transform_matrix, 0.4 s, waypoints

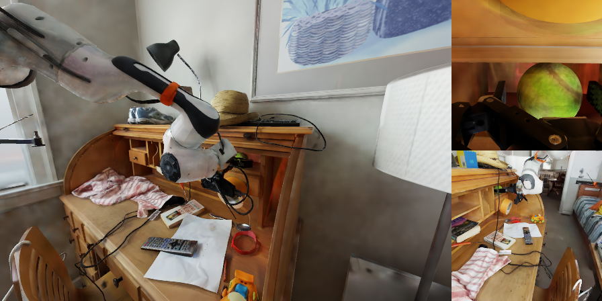R 829 -285 279, 99 3 -16, -3 100 0, 88. Camera 318 -598 435, 77 61 -19, 62 -79 1
matrix: -0.159 -0.035 0.987 0.829 -0.007 0.999 0.034 -0.285 -0.987 -0.001 -0.159 0.279; gripper: 0.088

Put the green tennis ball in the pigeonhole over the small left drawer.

matrix: -0.162 -0.036 0.986 0.828 -0.007 0.999 0.036 -0.286 -0.987 -0.001 -0.162 0.278; gripper: 0.047
